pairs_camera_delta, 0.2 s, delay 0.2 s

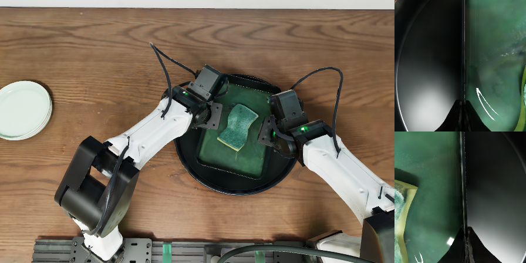R 199 5 865, -2 -4 100, 95 30 4, 3. L 26 -42 879, 22 3 98, 95 20 -22, 3. Camera 899, -1 -32 -95

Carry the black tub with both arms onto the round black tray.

R: position x=-2 y=+8 z=+27 rotation rx=-1.3 ry=+0.6 rz=-1.8 grip=-3 | L: position x=-2 y=+12 z=+27 rotation rx=+0.2 ry=-1.5 rz=-0.7 grip=-3
